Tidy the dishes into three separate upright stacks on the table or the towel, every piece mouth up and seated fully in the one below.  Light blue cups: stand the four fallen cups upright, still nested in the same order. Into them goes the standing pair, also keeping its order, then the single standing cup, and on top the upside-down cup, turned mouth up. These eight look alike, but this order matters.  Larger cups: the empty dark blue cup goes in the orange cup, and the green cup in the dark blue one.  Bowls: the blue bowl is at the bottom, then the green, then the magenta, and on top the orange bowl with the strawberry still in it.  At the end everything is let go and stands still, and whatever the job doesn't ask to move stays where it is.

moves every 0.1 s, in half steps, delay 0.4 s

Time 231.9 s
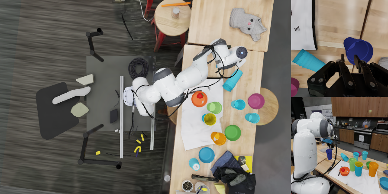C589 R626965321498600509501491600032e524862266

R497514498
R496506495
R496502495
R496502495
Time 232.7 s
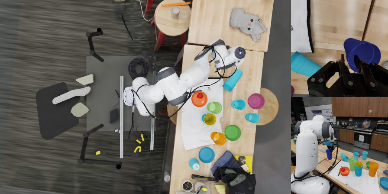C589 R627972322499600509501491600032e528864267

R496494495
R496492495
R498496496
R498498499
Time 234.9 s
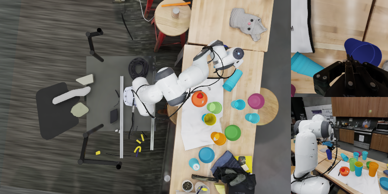C589 R626972322500600509501491600003e526863267

R497416461
R489398422
R484386392
R479382368
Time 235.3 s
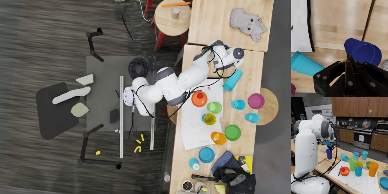C589 R627970322501600510501490600003e525862266

R474384360504496505498
R468390359506496506498
R464398362506496506498
R464406362506494506498
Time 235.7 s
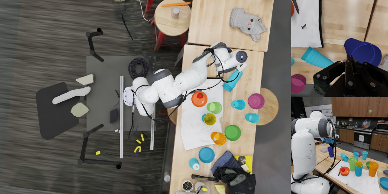C589 R628956309502600507503493600003e519859263

R466410363505494503498
R469418362507494504498
R472424359507494504498
R474436356507494504498
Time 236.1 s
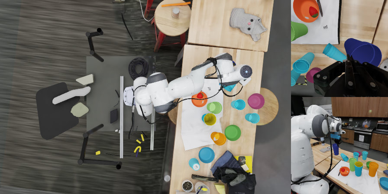C589 R627941285502600507504493600003e510855258

R478444354507494504498
R481456353508492502498
R482462351508492502498
R484470352508492502498
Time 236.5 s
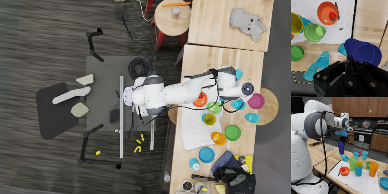C589 R625930261501600506504493600003e504853254

R486476351508494502498
R489484351508494502498
R495492349508492502498
R499502349507492504498
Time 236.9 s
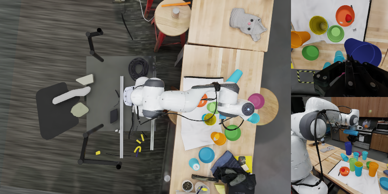C589 R622925235501600507504493600003e503853251

R502506349507492504498
R504512348508492502498
R505514346508492502498
R507518352506492501498
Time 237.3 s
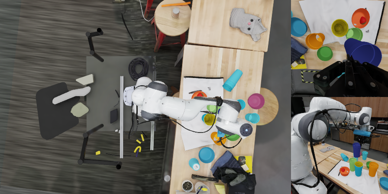C589 R619924210501600507504493600003e506854247

R508518357506494501498
R511516389507494500498
R513512413507492500498
R515504453507492500498
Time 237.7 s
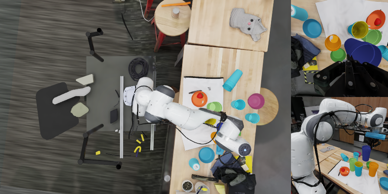C589 R617927185500600507504493600003e513857241

R514496483507492500498
R513492501507492500498
R509490508507492500498
R508490509507494500498
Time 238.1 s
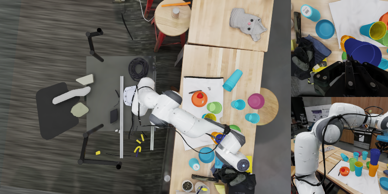C589 R617931168500600506504494600003e520861236

R507492508507494500498
R506496506507494500498
R504498500505496499498
hold
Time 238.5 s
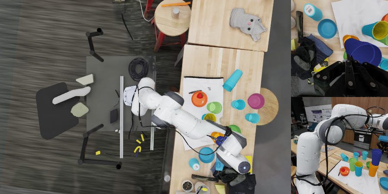C589 R618930167500600507503493600003e522862235

hold
hold
hold
hold
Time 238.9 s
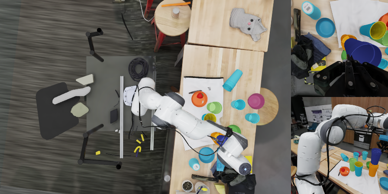C589 R618930168500600510501490600003e523862234

hold
hold
hold
R497524501
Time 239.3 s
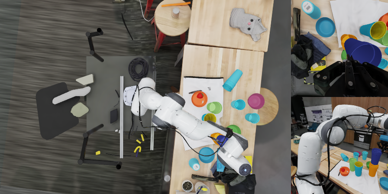C589 R619930168500599510501490599003e523863234

R497550501
R497584501
R501610498
R503624499
R503626499
R502614501
R500600500
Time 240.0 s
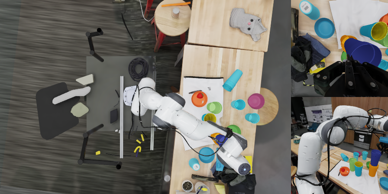C589 R618937168499599511501489599003e524863234

R500578500
R500564500
R500548500
R502538501
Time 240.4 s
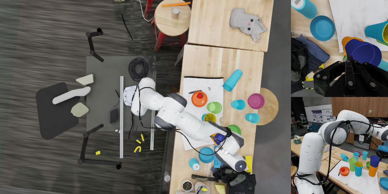C589 R618955168498599511502489599003e526865233

R502524501
R502516501
R500510500
R500508500
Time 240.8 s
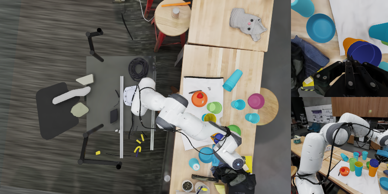C589 R618963168498599511502489599003e528866233

R500508500
R500508500
R499506502
hold
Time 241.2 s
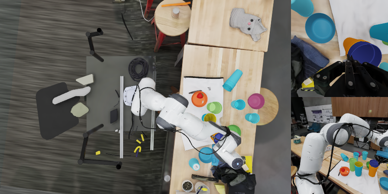C589 R618964168498599511502489599003e528866232

R498500503
hold
hold
hold
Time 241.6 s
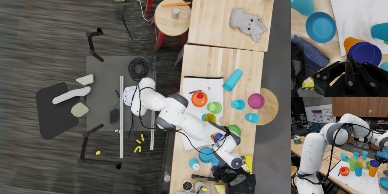C589 R618965168500599510501490599003e528866233

hold
hold
hold
R501500503499500502519
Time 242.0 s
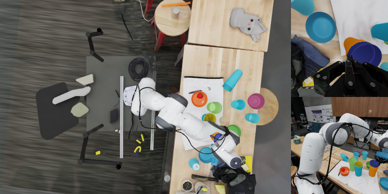C589 R618965168500599510501490599003e527865233

R502500501499500502519
R500500500499500502517
R499498497499502502508
R498476492
R497454489
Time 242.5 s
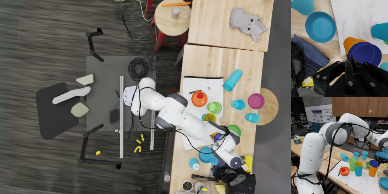C589 R618965168500599510501490599014e527865233

R503438495
R504428500
R522434529494502506500
R539444552489502507500
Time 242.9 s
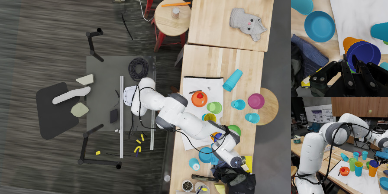C589 R619964168501600510500490600022e527865233

R560466583480502507500
R574482605474502508500
R581512607468502507506
R583540601467502504506
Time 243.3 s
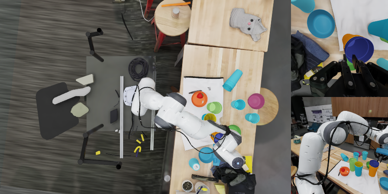C589 R622955171503600508500492600022e526864235

R576576585466504503507
R568604569464504502500
R561620551467504502500
R555626541468504503500
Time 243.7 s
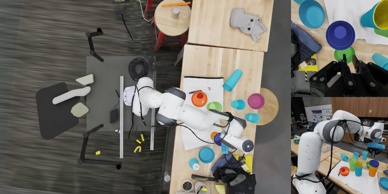C589 R635954190501600496499504600028e528864241

R543604525476504502500
R532582512483504502500
R522546494488504500500
R514518483491504499500
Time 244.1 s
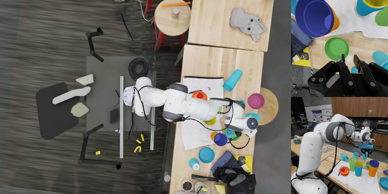C589 R644970203500598481499519598030e534867247

R512500479493504500500
R509494480493502500500
R509494480493502500500
R508496482493502500500
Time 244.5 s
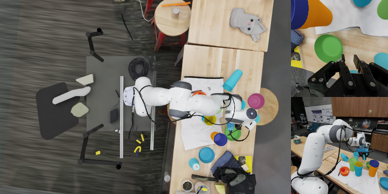C589 R647981207500597477500523597030e540872249

R506498485
R506500490
R504504493
R502504497
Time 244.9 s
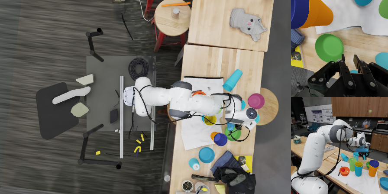C589 R648980206500597476500524597030e540872249

hold
hold
R497498501
R495498501
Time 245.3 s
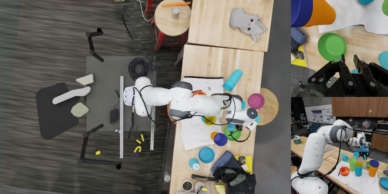C589 R649980204500597474501526597030e541872249

R495498501
R495498501
R497498501
hold
hold
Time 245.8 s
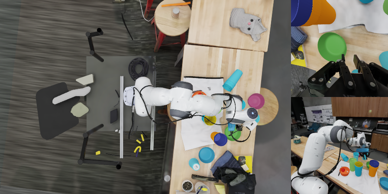C589 R649981204500596474501526596030e542873249

hold
R499516495
R500534488
R501554482
R503572479
R508574482
R511568485
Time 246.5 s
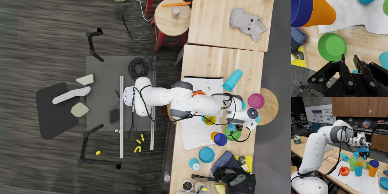C589 R648981204499596474501526596030e542874248

R513556489503498495500
R514546492503498495500
R514530496503498495500
R516518500504498493500
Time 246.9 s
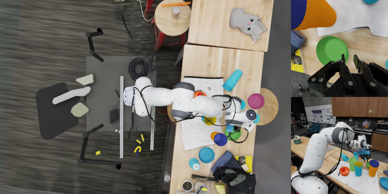C589 R647990200497596473501527596030e545876247

R517510503502498492500
R518508506502498492500
R515508506503498495500
R513508505503498495500
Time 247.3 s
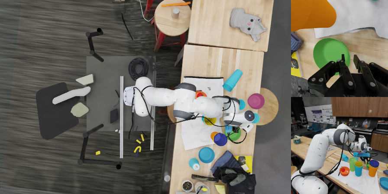C589 R646995199496596473501527596030e547878247

R511508504
R509508505
R505506503
R501504503
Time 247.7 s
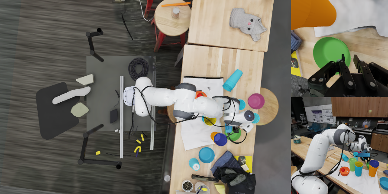C589 R647995199498596473501527596030e547879247

hold
hold
hold
hold
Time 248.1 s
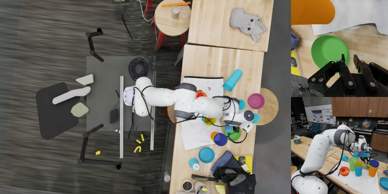C589 R649996199499597474502526596030e547879247

hold
R500498500500500500470
R500498500500500500470
R500498500500500500473
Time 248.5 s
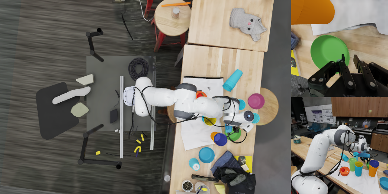C589 R649996199499597474501526597030e548879247

R500498500500500500482
R500498500500500500492
R498498499
R498474499
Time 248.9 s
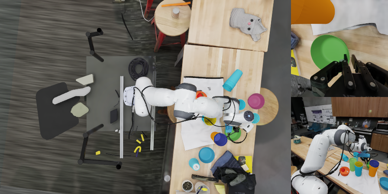C589 R649996199499597474501526597009e548879247

R498452499
R504406493500498500497
R504370486501496503497
R508340474501490503497
R512328468501486505497
